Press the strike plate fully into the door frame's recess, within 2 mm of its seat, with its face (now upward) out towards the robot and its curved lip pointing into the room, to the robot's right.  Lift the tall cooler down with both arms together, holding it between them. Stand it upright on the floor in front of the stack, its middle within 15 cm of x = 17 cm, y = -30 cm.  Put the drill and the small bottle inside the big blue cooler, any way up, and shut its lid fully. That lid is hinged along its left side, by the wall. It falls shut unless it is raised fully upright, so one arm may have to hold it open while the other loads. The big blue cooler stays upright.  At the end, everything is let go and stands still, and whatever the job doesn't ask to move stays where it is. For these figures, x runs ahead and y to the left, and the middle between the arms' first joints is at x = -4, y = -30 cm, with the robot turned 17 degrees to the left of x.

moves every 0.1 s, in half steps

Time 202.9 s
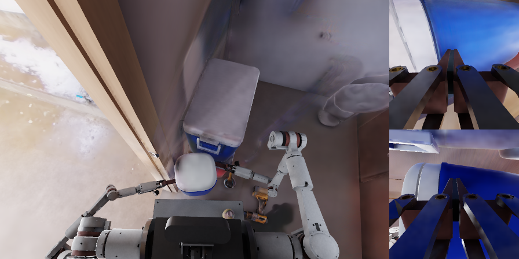C562 R527785342406507533510599506000e605695339 L469784317585542532457590497000e341766229

R493512493 L503510503500498500500
R493512493 L501510501499498501500
R493512493 L503510500
R494512495500500500500 L503510503499498501500
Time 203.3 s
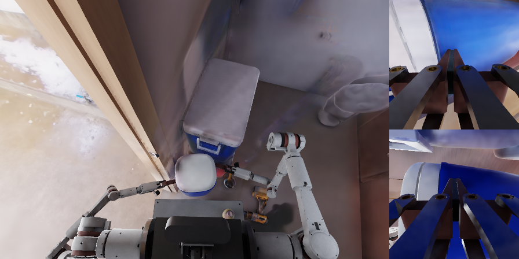C562 R527789341406508534511599507000e605698339 L469788317584544532455589496000e342766228

R494512495 L503510503
R493510493 L504510501500498500500
R493512493 L501512501499496501500
R493512493500500500500 L501510501
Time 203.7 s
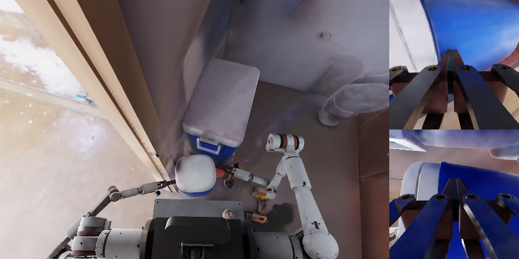C562 R528792341407509534512599507000e605701339 L469791318582546534453588495000e343767228

R493510493 L504508501499498501500e514512494
R494504495 L504504501e514512494
R494504495 L504500501
R494506495 L503504503
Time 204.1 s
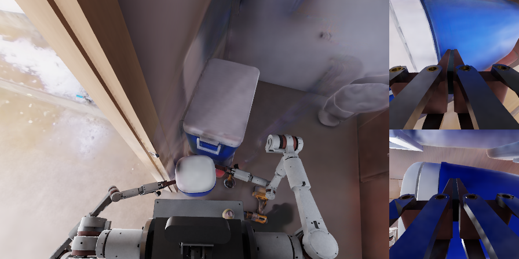C562 R528794341407509535513599507000e605703338 L469794318581547534452587495000e344768227

R494506495 L504504501500498500500
R493506496 L504502501
R493506496 L504502501
R494504495500500500500 L503504500500500500500
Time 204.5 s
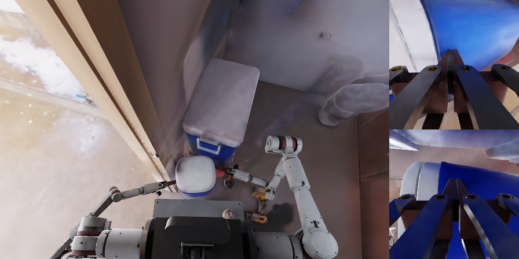C562 R528797341407510535513599507000e606705338 L469796318581548535451587495000e345768226

R494504495 L503502500
R493502493 L504500501499498499500e513510495
R494502495 L504500501e514510494
R493500496 L504498501
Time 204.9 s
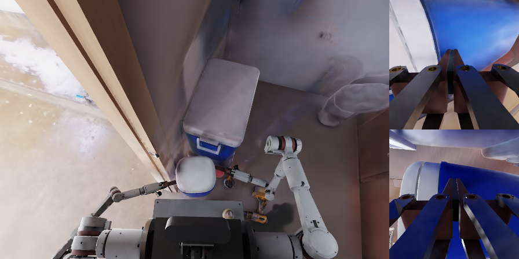C562 R528798341407510535514599507000e606706338 L469797318580549535450586495000e346769226

R493500496 L503498500499498499500
R494500495 L504498501
R494500495 L504498501
R491500495 L503498500500500500500
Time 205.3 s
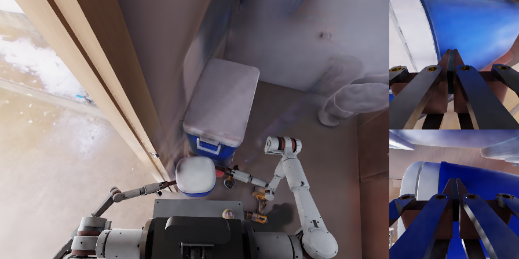C562 R528799341407510535514599507000e606707338 L469798318580549535450586494000e347770225

R493500496 L503498500
R494500495 L504498501
R493500496 L504498501e513508495
R493500496 L504498501499498499500e514510494
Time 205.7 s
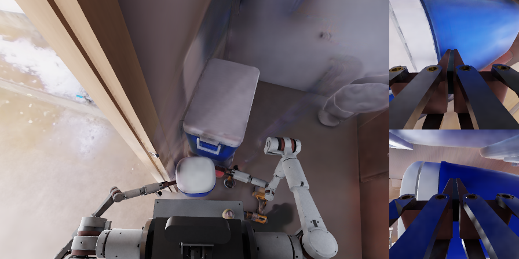C562 R528800341407510535514599507000e606708338 L469799318579550535449586494000e348770225

R494500495500500500500 L504498501
R494500495 L504498501
R491500495 L503498500
R493498496 L503496500
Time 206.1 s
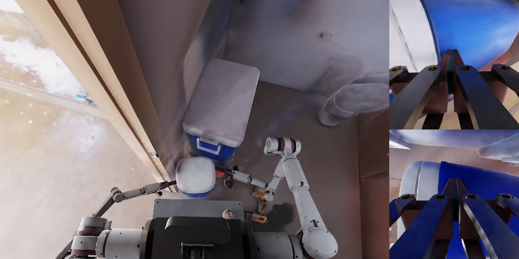C562 R528801340407511536514599507000e606709338 L469800318579550535449586494000e348771225

R493496496 L504496501
R493496496 L504494501
R493496496 L503494500
R493496496 L504494498
R493496496 L504494498
R493494496 L503494500
R493494496 L504494501
R493496496 L506494500
R493496496 L503494500
R493496496 L503494500
R493496493 L504494501
R493494496 L504494501
R493496496 L504494498
R493502496 L503500500499498501500
R494508495 L504508501
R494512495 L506508503500498500500
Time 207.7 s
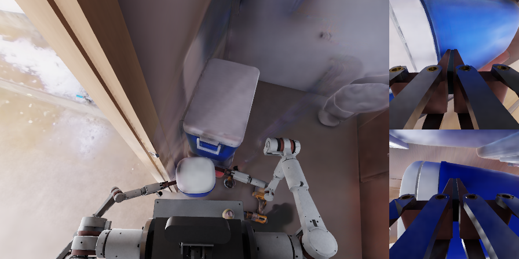C562 R528803340407511536514599507000e605710338 L468802319578551536447585493000e349771225

R494512495500500500500 L504508501
R494512495 L504508501499498501500
R494512495 L504510501
R494512495499500501500 L504508501
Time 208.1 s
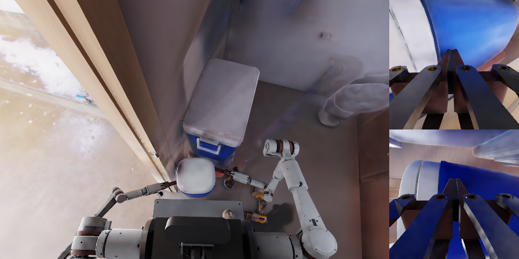C562 R528806340408512536515599507000e605713337 L468805319577553536446584492000e350772224

R493510496 L504510501499498501500
R493510496500500500500 L504510501e517512494
R494512495 L506506503500498500500
R494512495 L504508504
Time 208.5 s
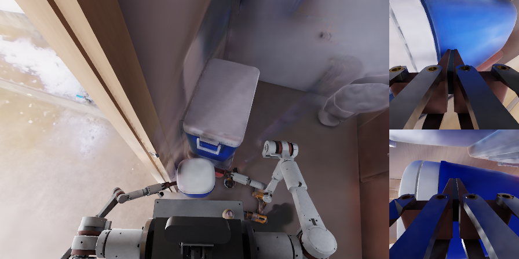C562 R529809340408512537516598507000e605716337 L468808320575555537444582491000e352774223

R494512495500500500500 L504508501500498500500
R494512495 L504510501
R493510496 L506510500499498501500
R494510497 L504510501
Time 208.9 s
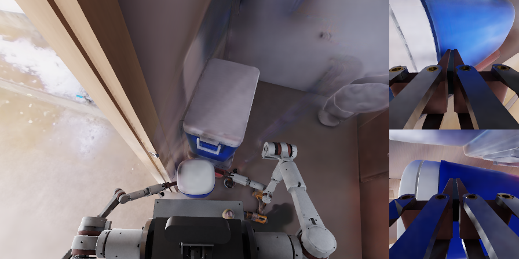C562 R529813340408513537517598507000e605719336 L468812320573557538442581490000e353774223

R494512497499500501500 L507508501500500500500
R493512496 L506508500499502501500
R493512496500500500500 L504508501
R494512497 L506508503500502500500
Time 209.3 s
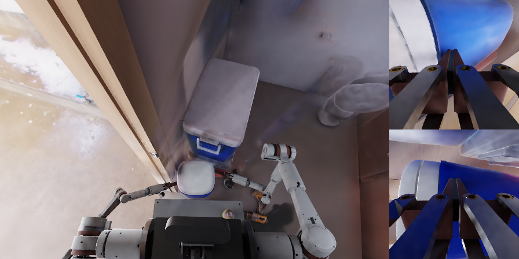C562 R529816340408514538518598507000e605722335 L468815320573558537441580491000e354775224

R494510497 L506510500e511508500
R494510497 L506508500499500501500e514508497
R493512496 L506508500
R493512496500500500500 L504508501500502500500
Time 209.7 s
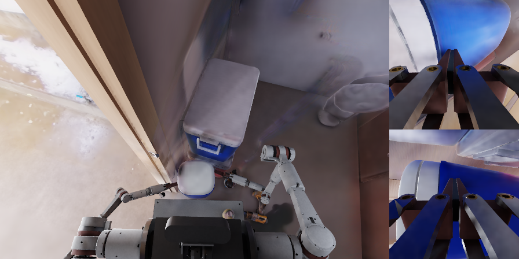C562 R529819340409514538518598507000e605724335 L468818320572560536439579491000e355776224

R493512496 L504510501499502501500
R494510497 L504508501
R494512497500500500500 L504508501500500500500
R493512496 L506510500500502503500
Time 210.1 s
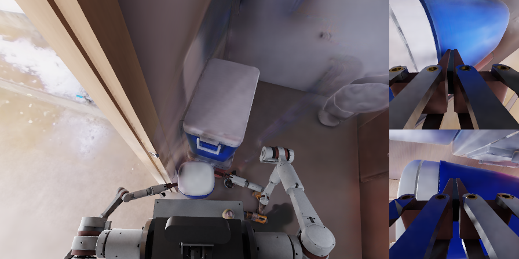C562 R529823340409515538519598507000e605727334 L468822320571562534437577491000e356776225

R493510496 L506510500
R494504497 L504502501
R494504497500498500500 L504502501
R494506497 L506504500500500500500
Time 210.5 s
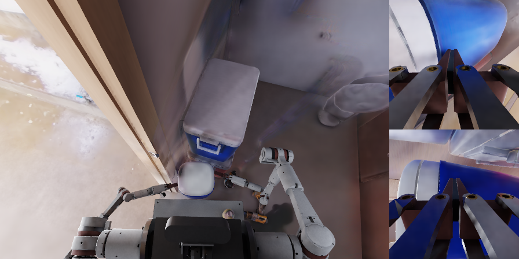C562 R529825340409516538520598508000e605728333 L468824320570562534436576492000e356777226

R493506496 L506504500
R493506496 L506502500
R494504497 L506502500500502500500
R494504497 L506500500
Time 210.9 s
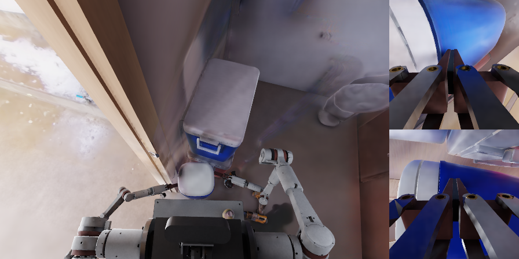C562 R529827340409516538520598508000e605730333 L468826320570563533435576493000e356777226

R494502497500500500500 L504500501e511506497
R496502496 L504500501499500499500e511508497
R493502496 L506500500
R493502496 L504498501
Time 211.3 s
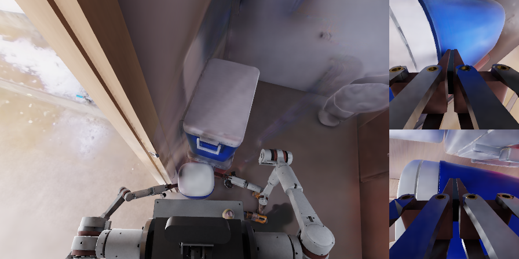C562 R529828340409516538521598508000e605731332 L468827320570564533435575493000e358778226

R494500497 L504498501500500500500
R494500497 L504498501
R494500497 L504498501
R494500497 L506498500
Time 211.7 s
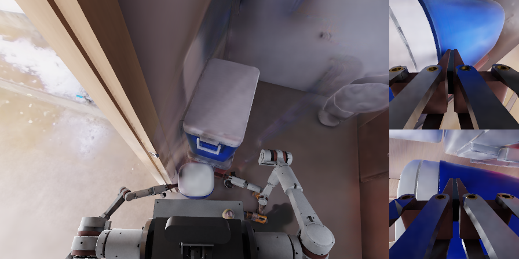C562 R529829340409516538521597508000e605732332 L468828320569564533434575493000e358778226

R494500497 L506498500
R494502497 L506500500499500499500
R494502497 L504500501
R494500497500500500500 L504498501
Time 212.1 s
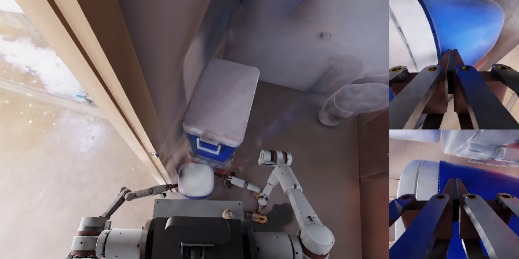C562 R529830340409517538521597508000e604732332 L468829320569565532434575493000e358778226

R494500497 L506498500500500500500
R494500497 L504498501
R494498497 L506494500
R493498496 L506494500
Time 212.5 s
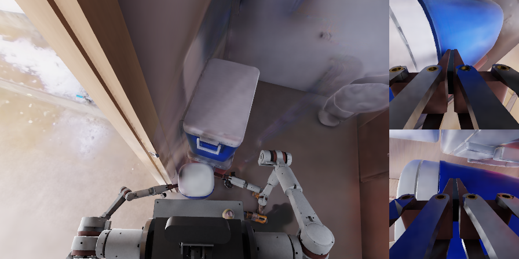C562 R529831340409517538522597508000e604733332 L468829320569565532433574493000e358778226

R494496497 L504494501
R494496497 L504494501
R494496497 L506494500
R494496497 L506494500
R494496497 L504494501
R494496497 L504494501
R494496497 L506494500
R494496497 L506494500
R494496497 L504494501
R493496496 L504494501
R494496497 L506494500
R494502497 L504500501
R494508497 L504506501500500500500
R494510497 L506508500
R494508497500500500500 L506506500499500501500
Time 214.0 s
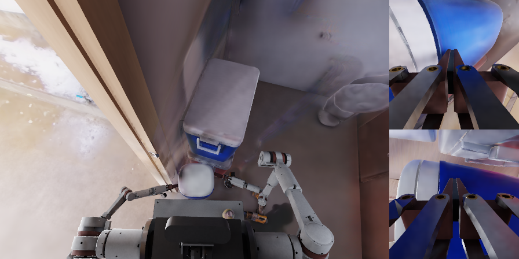C562 R529833340409517538522597508000e604735331 L468832320568566532432573493000e358778227

R494508497 L504506501
R494508497 L506506503500502500500
R494510497 L506506500
R494510497500500500500 L504506501500500500500
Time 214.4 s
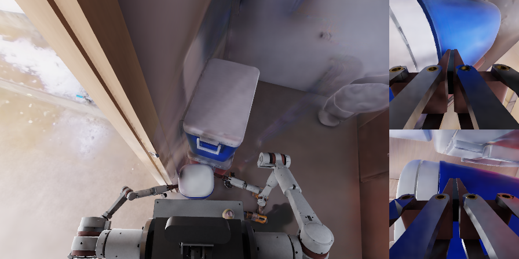C562 R529835340410518539522597508000e604737330 L468834320567567531431572494000e359779228

R494510497 L504508501499500501500
R494512497 L506510500
R494514497500500500500 L507510501499502501500
R494514497 L506512500
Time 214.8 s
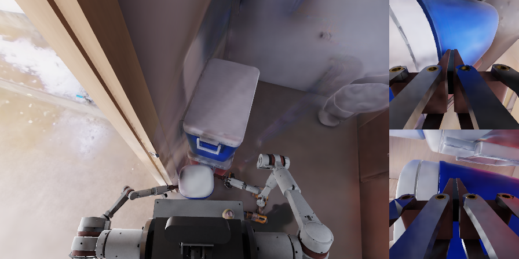C562 R529839340410518539523597508000e604739329 L468838320566569529429570494000e360780229

R494514497500498500500 L506510503501500501500
R494514497 L504512501500500503500
R494514497500500500500 L504512501
R494514497 L506512503499502501500
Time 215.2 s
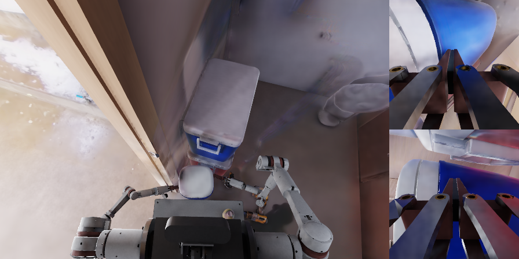C562 R529843340410519539524597509000e603742328 L468841320564571528427568494000e361780230

R494514497500500500500 L506512500
R494514497 L506510503499500501500
R494506497 L504504501
R494504497500500500500 L506502503
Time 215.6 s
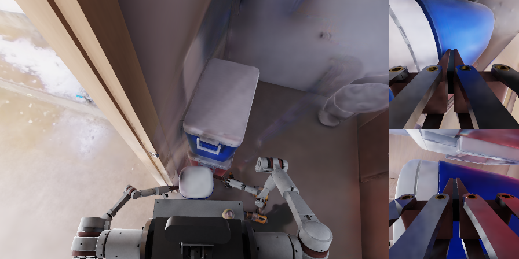C562 R529846339410520539525596509000e603744326 L468844320563573527426567495000e362781231

R494508497 L506506503500500500500
R494508497 L506504500
R494506497 L506502500500500500500
R496506496500500500500 L504504501
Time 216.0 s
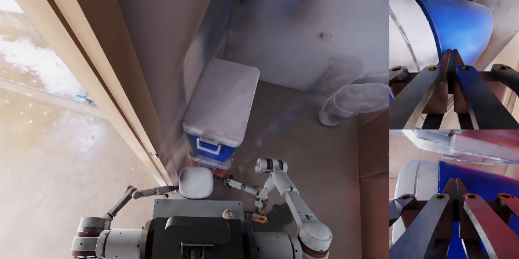C562 R529848339410521539526596509000e603746326 L468846320562573527425566495000e362781232

R496506499 L506504503500500500500
R496504499 L506502503
R494504497 L506500503500500500500
R494504497500500500500 L506502500
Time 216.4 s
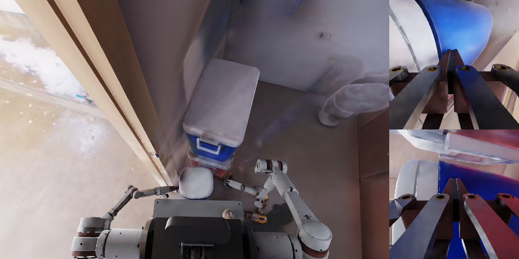C562 R529850339411521539527596509000e603747325 L468848320562574527424565495000e363782232

R494502497 L506500500500500500500
R494502497 L504500501
R494502497 L506500503
R496502499 L507498501500500500500
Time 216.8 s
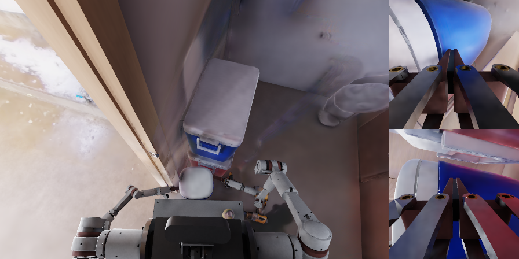C562 R529851339411521540527596509000e603747324 L468849320561575526423564496000e363782232

R496500499 L504496501
R494500497 L506496503
R494500497 L507500501
R494500497 L504500501
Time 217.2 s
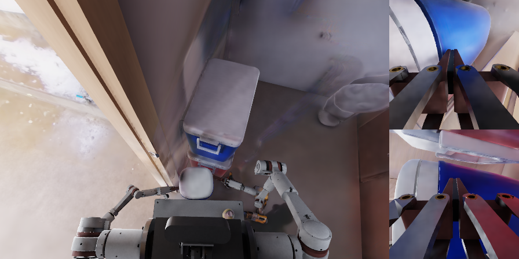C562 R529851339411521540527596509000e603748324 L468850320560575526423563496000e363782233

R494502497500500500500 L504498501500500500500
R494502497 L506498500
R496502499 L507498501
R496502499 L506500503499498499500
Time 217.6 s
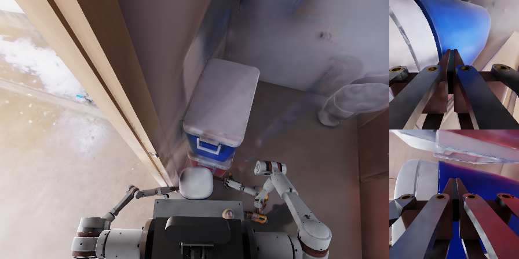C562 R529852339411522540528596509000e603749324 L468851320560576526422563496000e364782233

R494500497 L504500501
R494498497 L504496501
R494498497 L506494503
R494498497 L507494501
R497496497 L504494501
R496496499 L504494501
R494496497 L506494500
R494498497 L504494501
R494498497 L506494503
R494496497 L506494503
R496496499 L506494503
R496496499 L504494501
R494498497 L504494501
R494498497 L506494503
R496496499 L507494501
R494508497499500499500 L507506501500502503500
R494520497500500497500 L507518501499502507500
